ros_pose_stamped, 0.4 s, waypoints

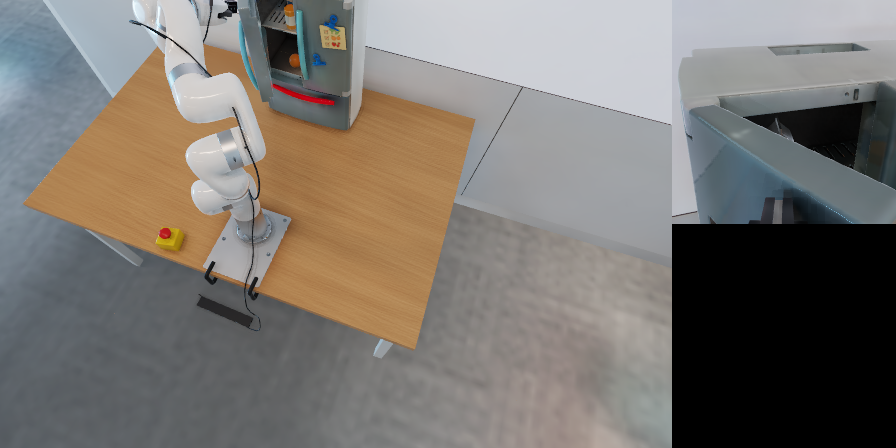R 433 178 555, 87 -27 -42, -30 -95 1, 0. Camera -451 -514 1257, 42 17 -89, 37 -93 -1
pose: {position: {x: 0.4328, y: 0.1779, z: 0.5553}, orientation: {x: 0.833, y: -0.125, z: 0.533, w: 0.084}}
gripper: {position: 0.0000}

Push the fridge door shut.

pose: {position: {x: 0.4951, y: 0.0844, z: 0.5539}, orientation: {x: 0.839, y: -0.081, z: 0.536, w: 0.051}}
